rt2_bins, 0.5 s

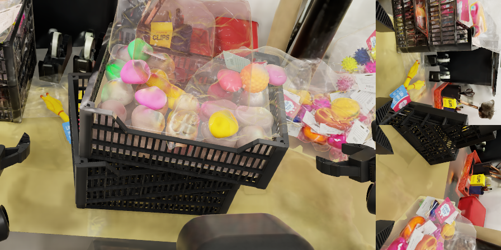R 481 -432 190, 76 32 -57, 39 -92 -1, 94. L 579 344 172, 92 -24 -30, -25 -97 -1, 94. Camera -135 191 976, 65 -25 -72, -17 -97 19

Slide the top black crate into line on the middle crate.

0 124 144 158 140 107 139 168 124 113 163 120 118 92 159
